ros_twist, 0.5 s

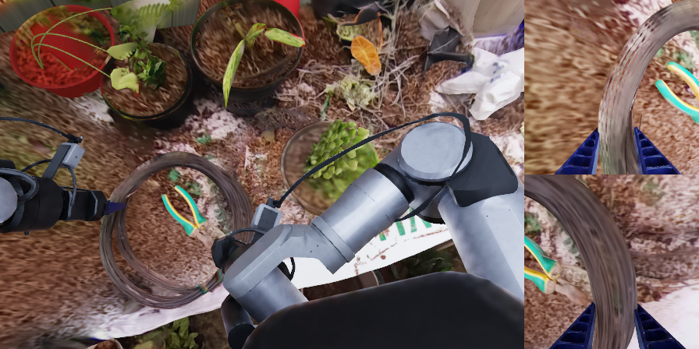R 288 43 41, 46 8 -89, -50 -80 -33, 37. L 436 273 49, 22 -46 -86, -42 -84 34, 36. Camera 146 29 810, 35 -8 -93, -22 -98 0

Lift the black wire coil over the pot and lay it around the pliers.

right_twist: {linear: {x: 0.005, y: -0.004, z: -0.037}, angular: {x: 0.00, y: -0.01, z: -0.01}}
right_gripper: {position: 0.030}
left_twist: {linear: {x: 0.007, y: -0.003, z: -0.045}, angular: {x: 0.00, y: 0.01, z: 0.00}}
left_gripper: {position: 0.030}
